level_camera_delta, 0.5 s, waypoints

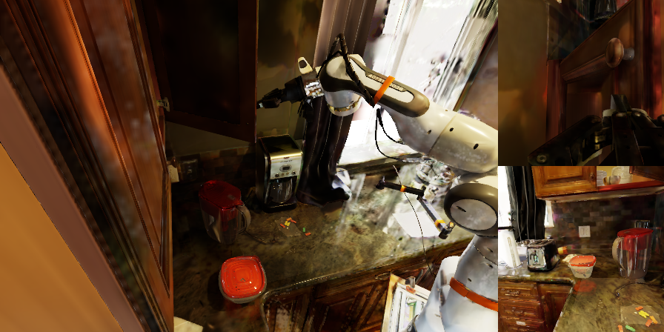R 25 283 803, -90 40 14, -14 2 -99, 0. Camera 922, 0 56 83, 100 0 0

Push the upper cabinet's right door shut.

R386495363498501500500
